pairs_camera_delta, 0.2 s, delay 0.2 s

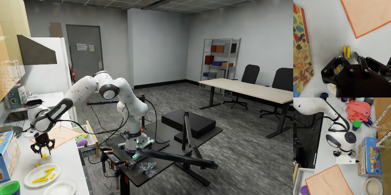R -678 382 1107, 1 95 30, 84 -17 51, 45. Camera 716, 0 -95 -30

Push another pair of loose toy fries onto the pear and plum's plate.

position x=-11 y=+7 z=+3 rotation rx=+0.1 ry=+0.0 rz=+0.3 grip=-1
